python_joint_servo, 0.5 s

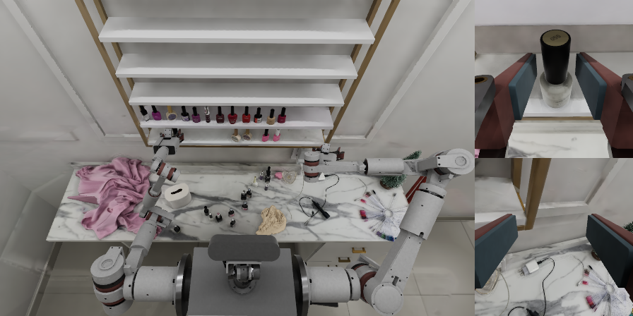R joints 31 64 -14 -116 61 107 94, 527 -379 466, 72 -49 -49, -39 -87 30, 59. L joints 30 90 -60 -113 1 114 -29, 617 290 459, 87 1 -50, 0 -100 -1, 35. Camera -114 18 1359, 55 0 -83, 0 -100 1
right.servo_j([0.542, 1.108, -0.249, -2.021, 1.068, 1.874, 1.643])
right.gripper.move(0.059)
left.servo_j([0.515, 1.573, -1.052, -1.975, 0.012, 1.989, -0.512])
left.gripper.move(0.035)

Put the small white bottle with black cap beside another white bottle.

right.gripper.move(0.060)
left.servo_j([0.460, 1.599, -1.053, -2.057, 0.002, 2.136, -0.511])
left.gripper.move(0.060)
